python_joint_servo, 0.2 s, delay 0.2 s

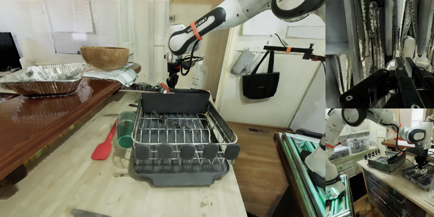R joints -18 41 1 -83 -1 124 -16, 690 -218 81, 0 0 -100, 2 100 0, 12. Camera 387 614 397, 36 -82 -44, -91 -41 3
arm.servo_j([-0.320, 0.708, 0.018, -1.446, -0.016, 2.163, -0.284])
arm.gripper.move(0.012)

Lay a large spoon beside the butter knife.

arm.servo_j([-0.319, 0.750, 0.017, -1.458, -0.018, 2.217, -0.281])
